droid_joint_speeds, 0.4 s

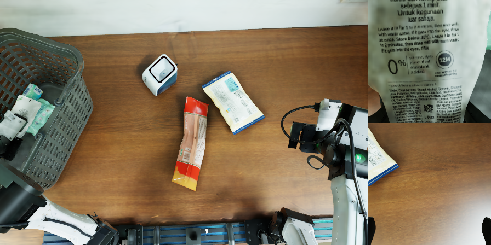R joints -20 56 54 -54 -3 -9, 245 -325 214, 54 -13 -83, -16 -99 4, 97. L joints 50 112 72 -25 8 75, 307 579 62, 38 23 -90, -38 -85 -37, 49. Camera 15 30 919, 36 -2 -93, -5 -100 0

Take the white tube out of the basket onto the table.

[0.00, 0.00, 0.00, 0.00, 0.00, 0.00, 0.00, 0.00, -0.18, 0.08, -0.25, 0.00, 0.00, 0.93]
